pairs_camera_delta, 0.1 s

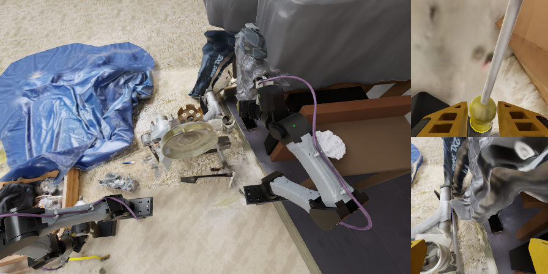R 188 -130 745, -7 -47 88, 99 -11 2, 93. L -589 466 950, -13 21 97, -89 -46 -2, 24. Camera 1107, -2 -47 -88

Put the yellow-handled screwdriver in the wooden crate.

R: position x=+0 y=+0 z=+0 rotation rx=+0.1 ry=+0.0 rz=+0.0 | L: position x=-13 y=+1 z=-44 rotation rx=-1.5 ry=-1.9 rz=-0.7 grip=-24
